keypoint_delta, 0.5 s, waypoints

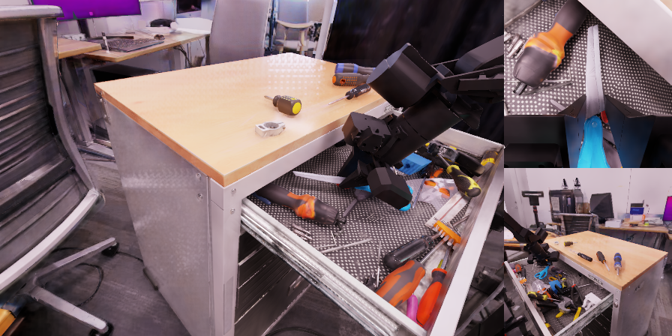R 188 281 385, -48 86 19, 8 -17 98, 18. Camera 200, 3 57 82, 100 -6 0

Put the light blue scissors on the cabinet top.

R529388488500496520499502486
